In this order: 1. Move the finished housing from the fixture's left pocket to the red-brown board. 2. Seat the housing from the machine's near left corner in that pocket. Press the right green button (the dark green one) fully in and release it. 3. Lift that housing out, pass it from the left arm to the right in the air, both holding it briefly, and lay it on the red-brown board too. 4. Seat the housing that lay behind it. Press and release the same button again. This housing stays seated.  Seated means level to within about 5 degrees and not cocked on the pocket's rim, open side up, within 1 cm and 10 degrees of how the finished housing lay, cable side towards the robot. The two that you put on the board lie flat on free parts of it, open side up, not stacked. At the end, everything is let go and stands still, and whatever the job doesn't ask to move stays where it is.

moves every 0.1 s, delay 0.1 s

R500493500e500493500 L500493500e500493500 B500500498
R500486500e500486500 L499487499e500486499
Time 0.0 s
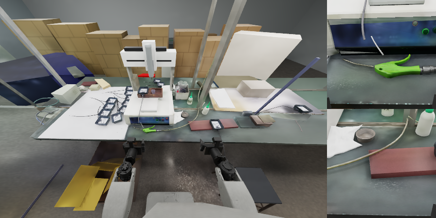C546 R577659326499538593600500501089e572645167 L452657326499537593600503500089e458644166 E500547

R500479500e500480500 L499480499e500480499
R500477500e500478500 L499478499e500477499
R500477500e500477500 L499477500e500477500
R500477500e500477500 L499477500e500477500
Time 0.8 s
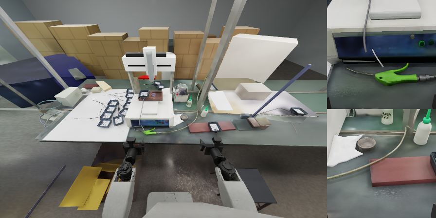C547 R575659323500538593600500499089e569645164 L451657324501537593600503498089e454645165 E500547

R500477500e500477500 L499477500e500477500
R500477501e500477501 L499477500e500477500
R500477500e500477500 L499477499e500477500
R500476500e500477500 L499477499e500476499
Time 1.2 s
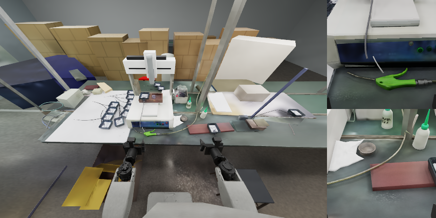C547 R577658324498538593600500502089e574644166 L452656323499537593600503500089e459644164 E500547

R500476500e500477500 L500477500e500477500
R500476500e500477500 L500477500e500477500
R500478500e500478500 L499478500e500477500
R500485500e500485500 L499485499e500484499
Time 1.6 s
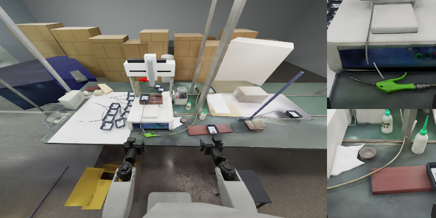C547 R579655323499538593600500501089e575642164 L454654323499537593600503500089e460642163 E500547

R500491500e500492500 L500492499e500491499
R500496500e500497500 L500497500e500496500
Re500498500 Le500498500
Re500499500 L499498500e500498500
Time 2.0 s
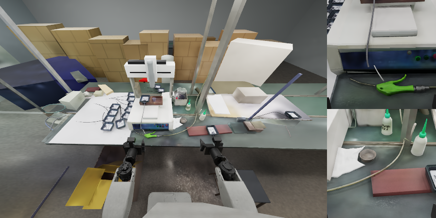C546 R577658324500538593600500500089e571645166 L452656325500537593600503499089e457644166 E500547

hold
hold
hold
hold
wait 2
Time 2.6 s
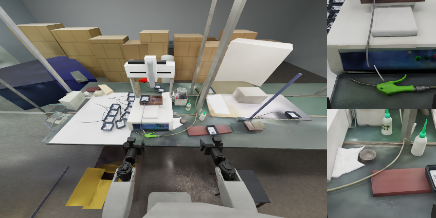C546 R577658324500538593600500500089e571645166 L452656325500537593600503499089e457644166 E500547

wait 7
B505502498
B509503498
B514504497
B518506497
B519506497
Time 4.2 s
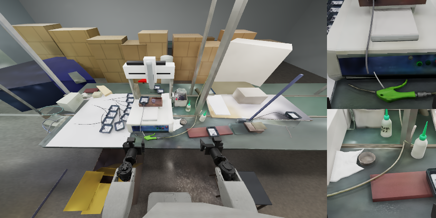C547 R577659323499538593600500501089e573645164 L453657322499537593600503500089e458645163 E500547

B519507497
B519507497
B519507497
B520507496
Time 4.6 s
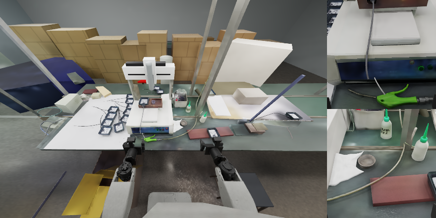C547 R576659323500538593600500500089e571645164 L452657324500537593600503499089e457645164 E500547

B520507497
B520507497
B519507497
B519507497
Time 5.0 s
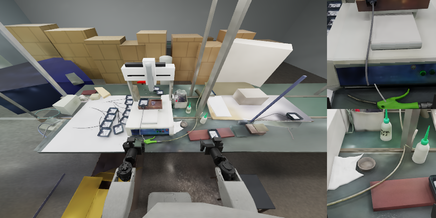C546 R579657325499538593600500501089e574643166 L454655325499537593600503500089e460643165 E500547

B519507497
B519506497
B519506497
B519506497
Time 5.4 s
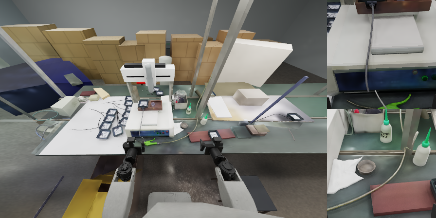C546 R579658325500538593600500500089e574644166 L455656325500537593600503499089e460644165 E500547

B520507496
B520507497
B520507497
B520507497
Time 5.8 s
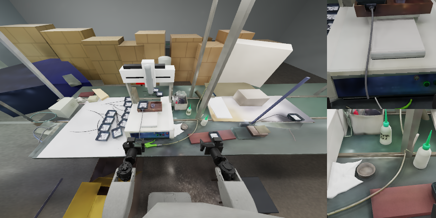C546 R573656327500538593600500500089e567642168 L448654328500537593600503499089e453642168 E500547

B519507497
B519507497
B519507497
B519507496
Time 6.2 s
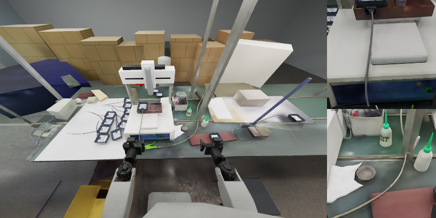C547 R575656324499538593600500501089e571643165 L450655324499537593600503500089e457642164 E500547

B519507496
B519507497
B519507497
B520507497
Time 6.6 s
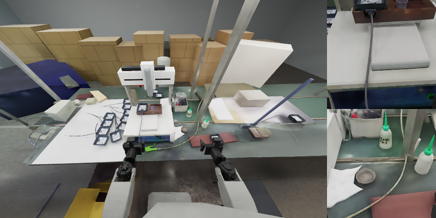C546 R579654323500538593600500500089e573640164 L454652323500537593600503499089e459640164 E500547

B520507497
B520507497
B520507497
B519507497
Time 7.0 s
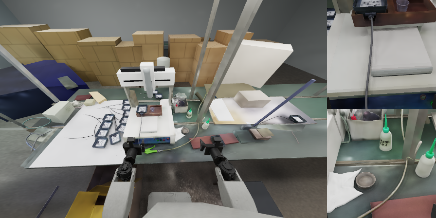C547 R575659325498538593600500502089e572645166 L450657323498537593600503501089e458645164 E500547

B519507497
B519507497
B519507497
B519507497
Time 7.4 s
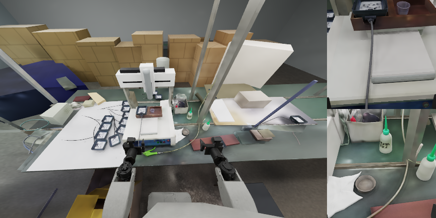C547 R582659324500538593600500500089e577645165 L457657324500537593600503499089e462645165 E500547

B519507497
B519507497
B520507497
B520507496
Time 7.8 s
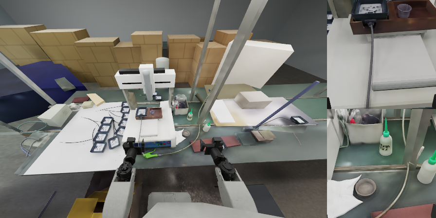C546 R581657326499538593600500501089e576644167 L456655326499537593600503500089e462643166 E500547

B520507496
B519507497
B519507497
B519506497
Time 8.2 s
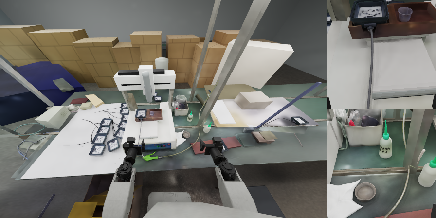C546 R573657321499538593600500501089e569644162 L448656321499537593600503500089e454643162 E500547

B519506497
B519507497
B519507497
B519507497
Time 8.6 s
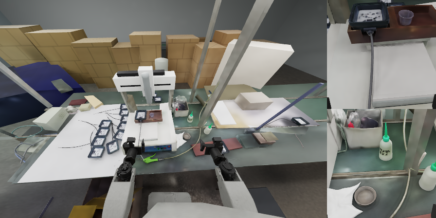C547 R577660321499538593600500501089e573647162 L452659320499537593600503500089e458646161 E500547

B520507497
B520507497
B520507497
B519507497
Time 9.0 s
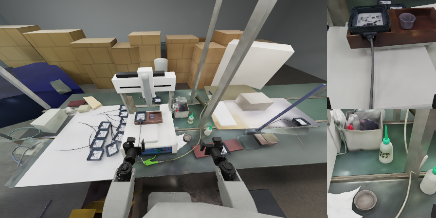C546 R573658323500538593600500500089e568645164 L449657323500537593600503499089e454644164 E500547

B519507497
B519507497
B519507497
B519507496
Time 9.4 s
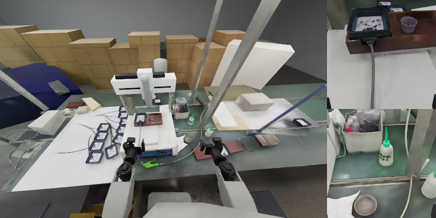C545 R575657330499538593600500501089e571643171 L450655330499537593600503500089e456643170 E500547

B519507497
B519507497
B519507497
B520507497
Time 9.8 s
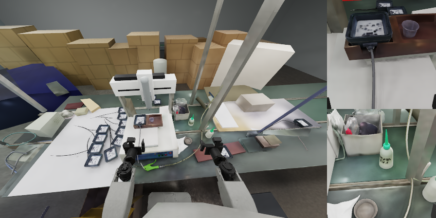C547 R577658325499538593600500500089e572645166 L452657325500537593600503499089e458644166 E500547

B520507497
B520507497
B519507497
B519507497
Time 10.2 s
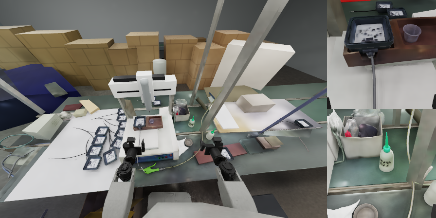C547 R582658321499538593600500500089e578644162 L458656321500537593600503499089e463644161 E500547

B519507497
B519507496
B519507496
B515505498
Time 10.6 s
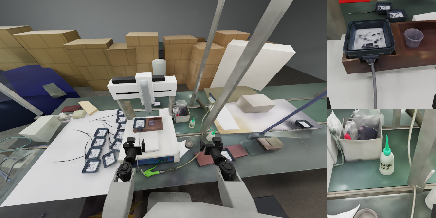C547 R575658324500538593600500500089e570644165 L450656324500537593600503499089e455644165 E500547

B510504499
B505503499
hold
hold
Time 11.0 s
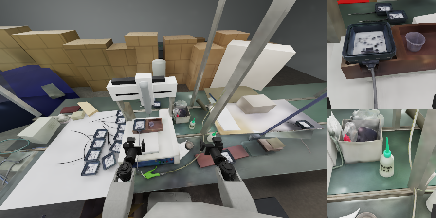C546 R574656326499538593600500500089e569643167 L449655326500537593600503499089e455642167 E500547

hold
R493498502500497500460 L496499499499499500460
R486498503499494499460 L492500499498498499460
R469498506498487498460 L480503497495496498460
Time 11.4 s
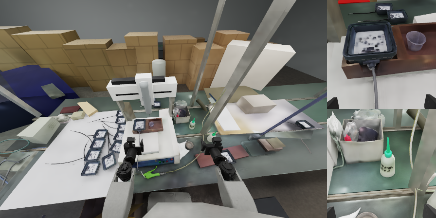C546 R573656326498538593600500502065e571643168 L448655326499537593600503500065e455642167 E500547

R456496510498482498479 L471503496493494498479
R445494514498477497495 L460503496490491497494
R441494516498474496500 L454503496489490496500
R438494518498473496500 L450504497489489496500e493506518
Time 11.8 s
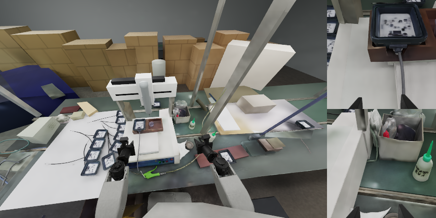C546 R552656329473542587596500530033e580645175 L435658324492549587600500509033e455643169 E500547

R441493519498474496500 L449505496488489497500e489506520
R441493519498474496500 L449506496488489497500
R439492519498473496500 L447506497488489497500
R435493520498471495500e521502580 L450507498488489496500
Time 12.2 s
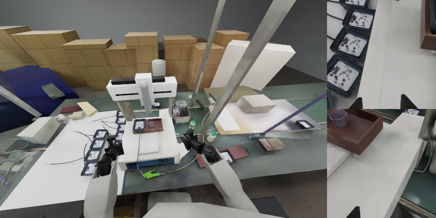C546 R528656333446546570579499561033e592648194 L414662321482564575597498526033e451646176 E500547

R429493521497469495500e515498590 L453508498488490495500e407483505
R422494522497467495500e507495599 L452516495485491495500e388474502
R414495523497464494500e499491609 L440525490480488496500e382466506
R406497523497462493500e488486615 L442538489477488494500e391466514
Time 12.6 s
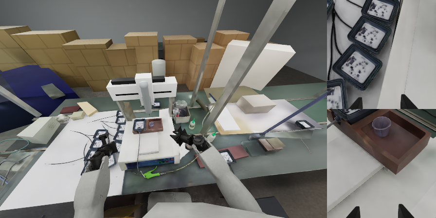C546 R509655337431550552560499580033e595649214 L402664321478571567593495536033e437645181 E500547

R398499525497461492500e476481622 L446546490474488492500e400467522
R390502526497460491500e463476626 L452558490472488491500e414471529
R383504527498459490500e450470629 L459565491472489491500e429475536
R375505525498459489500e436464629 L468565495474490491500e445482539
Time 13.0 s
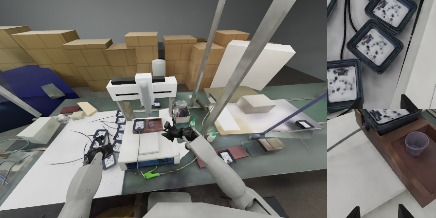C546 R492657341423554533539500592033e592647234 L393677319480585549589495545033e417640184 E500547

R371507526499458488500e425457627 L477560497477492492500e461487539
R378507525500461488500e421454619 L484543501485495495500e475491531
R384506524500463488500e419451610 L490524504492497497500
R400503520501468489500e426453594 L497512504496498498500
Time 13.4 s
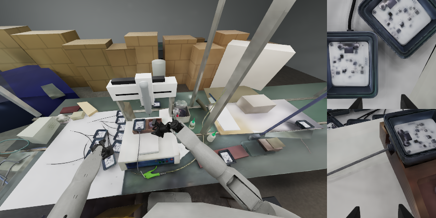C546 R471660344419558514517501598033e582643253 L386699317485596524585500553033e404636196 E500547

R417501518501474491500e435456578 L500509502497499498500e482488509
R438498514501480492500e449464559 L502505501e481487504
R459495511502487494500e464473540 L497499500
R477492509502493497500e480483523 L489494501
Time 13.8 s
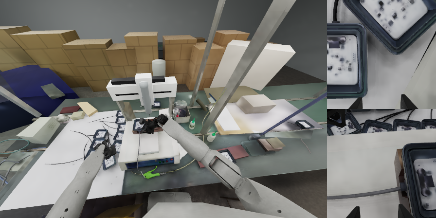C546 R451663348423564496495501600033e569636271 L389703318490597520584498554033e401635199 E500547

R492493505 L496498500
R502499502
R505504501
R503502500
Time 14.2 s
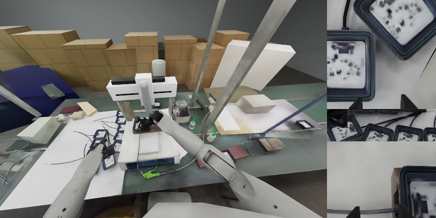C546 R446660349424565494491499600033e563632276 L387702318488597520584499554033e399634199 E500547

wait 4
L500498500
L500498500
L500498500
R497501504501500500500 L500498500
R494503508503501500500 L500498500
R488507515506501501500 L500498500
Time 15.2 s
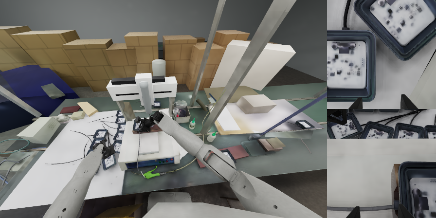C546 R447663350424565494491499600033e563632276 L386702318488597520584499554033e399634199 E500547

R481509519509500502500 L500498500
R483509515506500501500 L500498500
R487509508503500500500 L500498500
R492508504 L500498500
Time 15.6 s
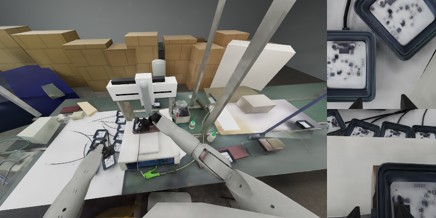C546 R442668356423564500492491599033e558631277 L386702318488597520584499554033e399634199 E500547

R494510502
R495508501
R496507501
R496503501e500495505
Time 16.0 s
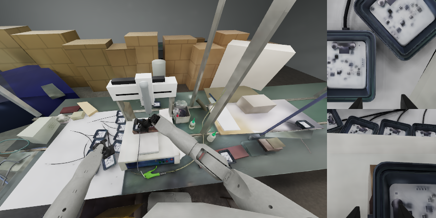C546 R441673356424564500493490599033e556631277 L386702318488597520584499554033e399634199 E500547

R496500500e502494506
R498497502
R500493505
R501494506
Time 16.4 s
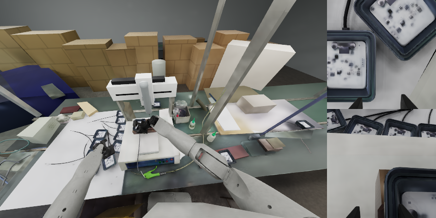C546 R439675354424565499491491599033e555630277 L386702318488597520584499554033e399634199 E500547

R500495503
R500495503
R500496502
R500497502
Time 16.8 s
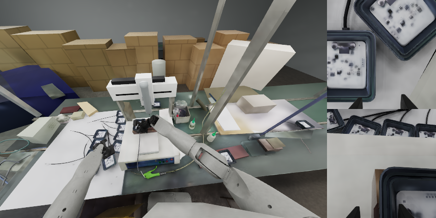C546 R439675355424565500491490599033e555630278 L386702318488597520584499554033e399634199 E500547

R500498501
R500498500
R500498500
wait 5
R500498501500500500467
R500497501500500500467
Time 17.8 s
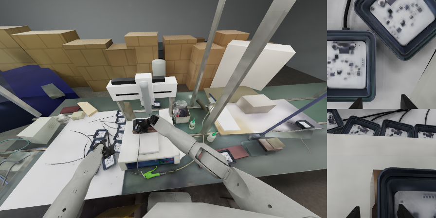C546 R439674355424565500491490599025e555630278 L386702318488597520584499554033e399634199 E500547

R500496502500500500482
R499495502500500500490
R499495502500500500490
R499495502500500500490
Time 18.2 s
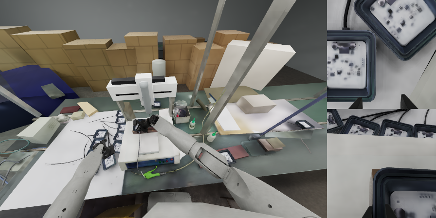C546 R439674356424565500491490599011e556630278 L386702318488597520584499554033e399634199 E500547

R500488502
R500482502e507493507
R499473502e509492509
R500464505
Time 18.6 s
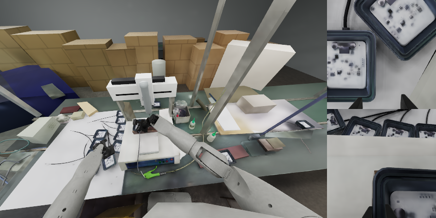C546 R439672355425566499492492599011e557629279 L386702318488597520584499554033e399634199 E500547

R499457504
R499456502
R502464487
R507474476
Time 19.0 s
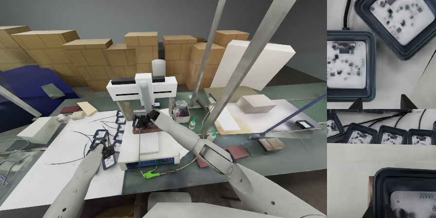C546 R440660356425566501493491599011e561628281 L386702318488597520584499554033e399634199 E500547

R515487459501498502490
R523501449
R531508446
R535507451
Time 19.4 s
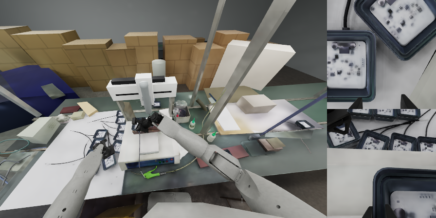C546 R446654341423564500492489599011e572633275 L386702318488597520584499554033e399634199 E500547

R545505461
R555504473
R565505483
R570508487
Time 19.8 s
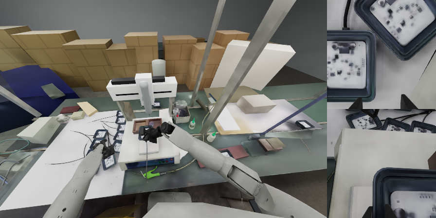C546 R463657326423564499491490599011e591637262 L386702318488597520584499554033e399634199 E500547

R568508485
R544504488
R546505487
R550502485
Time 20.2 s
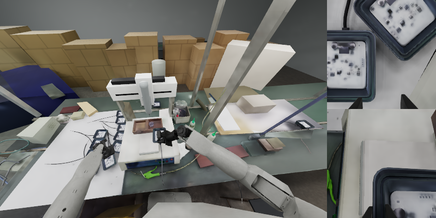C546 R487661323424565501492490599011e611635252 L386702318488597520584499554033e399634199 E500547

R539499488
R551508490e534488473
R554507486e537485468
R537502487
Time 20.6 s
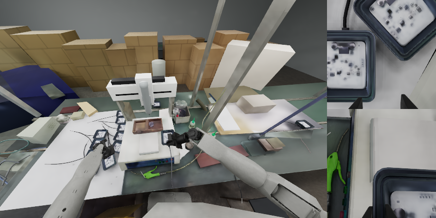C546 R504661319423564501492489599011e624631244 L386702318488597520584499554033e399634199 E500547

R544509485
R553506486
R563502485
R550507490
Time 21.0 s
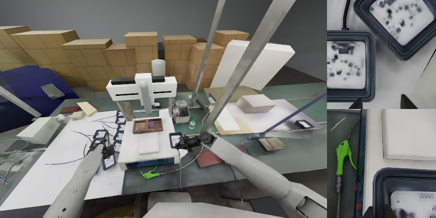C546 R522663314422563500491489599011e636624234 L386702318488597520584499554033e399634199 E500547

R548508487
R550504484
R562510483
R572520484
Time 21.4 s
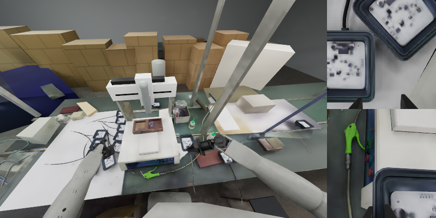C546 R542666309422563500491489599011e649613225 L386702318488597520584499554033e399634199 E500547

R566526487e522470476
R560530488e514478480
R552537488
R549541487
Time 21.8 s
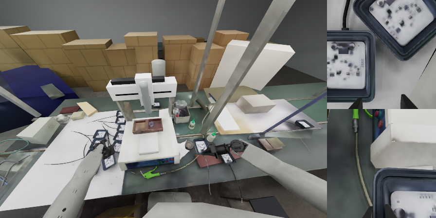C546 R568676306424565501491488599011e657602217 L386702318488597520584499554033e399634199 E500547

R548546492
R547549495
R544549496
R540547497
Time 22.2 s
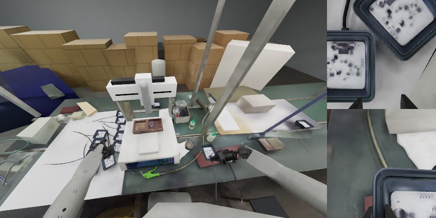C546 R588695302424565499490490599011e657603214 L386702318488597520584499554033e399634199 E500547

R533539498
R526531501
R516517504
R510509505
